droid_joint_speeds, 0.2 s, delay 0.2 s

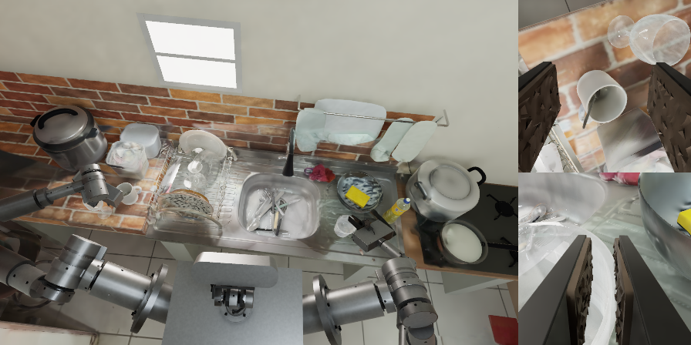R joints 71 -93 -69 -84 102 51 -86, 404 -460 91, 74 51 -43, 52 -85 -12, 10. L joints 75 32 -71 -132 -62 100 140, 322 546 316, 13 32 -94, 32 88 34, 43. Camera -124 -40 1328, 51 1 -86, 6 -100 3

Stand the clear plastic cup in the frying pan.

[0.01, -0.01, 0.00, 0.04, 0.01, 0.00, -0.04, 1.00, 0.00, 0.00, 0.00, 0.00, 0.00, 0.00, 0.00, 0.44]
